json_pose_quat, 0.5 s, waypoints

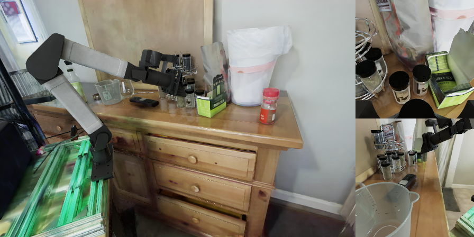R 371 115 98, 87 26 -41, 29 -96 0, 41. Camera 138 -588 360, 25 85 -46, 94 -33 -9
{"arm": {"position": [0.371, 0.115, 0.098], "rotation": [0.078, -0.830, -0.123, -0.538], "gripper": 0.041}}

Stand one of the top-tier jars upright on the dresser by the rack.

{"arm": {"position": [0.362, 0.112, 0.055], "rotation": [0.075, -0.840, -0.127, -0.522], "gripper": 0.028}}
